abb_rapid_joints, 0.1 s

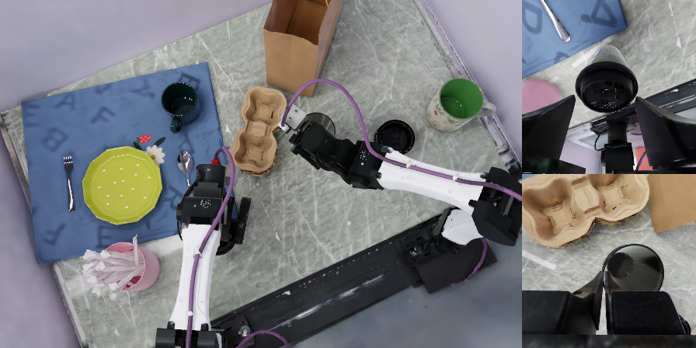R joints 39 90 60 -18 14 3, 328 -83 126, 66 23 -71, 46 -87 15, 4. L joints -28 89 70 -64 1 8, 230 185 123, 10 -7 -99, -58 -81 0, 86. Camera 66 139 1309, 20 -8 -98, -42 -91 -1
T_ROB_R: MoveAbsJ [39.4,89.7,59.8,-18.0,13.9,3.2], vmax, fine, tool0;
T_ROB_R: g_MoveTo 4.2;
T_ROB_L: MoveAbsJ [-27.6,89.1,69.8,-64.5,1.1,7.7], vmax, fine, tool0;
T_ROB_L: g_MoveTo 86.5;

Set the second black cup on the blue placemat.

T_ROB_R: g_MoveTo 1.3;
T_ROB_L: MoveAbsJ [-27.7,87.4,77.0,-72.0,1.1,7.6], vmax, fine, tool0;
T_ROB_L: g_MoveTo 86.9;
